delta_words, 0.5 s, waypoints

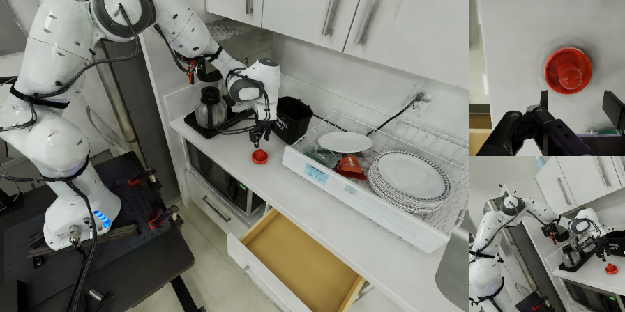R 114 648 730, 1 100 0, 70 -1 71, 59. Camera 754, 0 71 71, 100 0 0

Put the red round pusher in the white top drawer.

R right 1 down 72 away 3 cw 1 tipleft 1
